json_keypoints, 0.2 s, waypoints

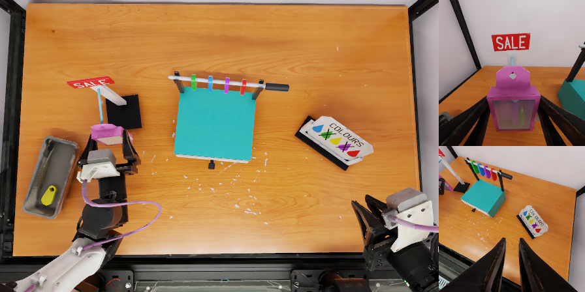R 235 -262 281, 65 25 -72, 35 -94 0, 18. L 369 237 132, 98 14 -11, 14 -99 -2, 66. Camera 298 -3 755, 8 -2 -100, 0 -100 2
{"right": {"points": [156.8, -291.4, 367.5, 228.1, -243.9, 281.4, 241.6, -279.8, 281.3]}, "left": {"points": [250.4, 220.3, 145.2, 374.4, 194.1, 131.1, 362.8, 279.3, 133.1]}}

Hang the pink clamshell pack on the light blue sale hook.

{"right": {"points": [156.7, -291.4, 367.5, 228.3, -244.2, 281.4, 241.5, -279.4, 281.4]}, "left": {"points": [250.4, 219.5, 149.5, 374.4, 196.1, 138.1, 363.2, 276.2, 139.2]}}
